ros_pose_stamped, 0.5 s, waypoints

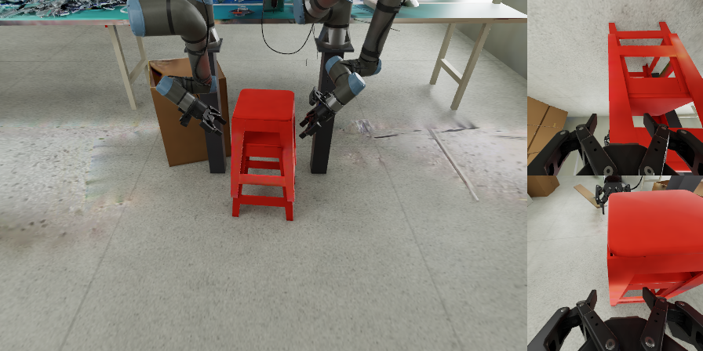R -382 -138 -235, 6 66 -75, 100 -9 1, 87. L -351 197 -244, -7 -75 -66, 100 -9 0, 88. Camera -1612 -3 553, 76 2 -64, 1 -100 -1
right_pose: {position: {x: -0.3820, y: -0.1377, z: -0.2353}, orientation: {x: -0.689, y: -0.631, z: -0.265, w: 0.238}}
right_gripper: {position: 0.0873}
left_pose: {position: {x: -0.3509, y: 0.1967, z: -0.2440}, orientation: {x: 0.672, y: 0.615, z: -0.305, w: 0.277}}
left_gripper: {position: 0.0876}

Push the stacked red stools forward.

right_pose: {position: {x: -0.3902, y: -0.1783, z: -0.3623}, orientation: {x: -0.653, y: -0.596, z: -0.346, w: 0.314}}
right_gripper: {position: 0.0876}
left_pose: {position: {x: -0.3509, y: 0.2341, z: -0.3665}, orientation: {x: 0.643, y: 0.595, z: -0.354, w: 0.328}}
